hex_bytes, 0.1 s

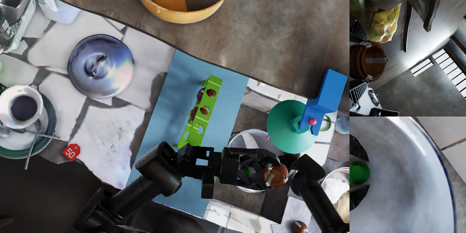R 466 1342 -55, -28 95 -17, -50 0 86, 36. L 358 804 -33, 96 -23 -13, 2 54 -84, 60. Camera 1380, 12 98 13, 99 -12 0

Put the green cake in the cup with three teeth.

80A7FC7B4800800800A7E800800800800800800CD4
